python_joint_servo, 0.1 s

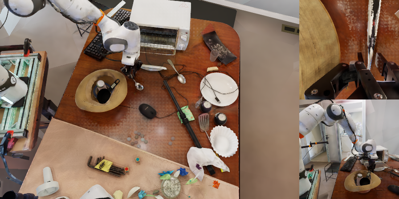R joints 31 50 -19 -100 11 143 69, 610 108 34, -8 -16 -98, 87 48 -14, 27. Camera 660 -554 1078, 4 43 -90, 100 -8 0
arm.servo_j([0.533, 0.881, -0.338, -1.748, 0.193, 2.490, 1.197])
arm.gripper.move(0.027)

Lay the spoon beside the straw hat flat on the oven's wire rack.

arm.servo_j([0.486, 0.900, -0.294, -1.737, 0.225, 2.531, 1.141])
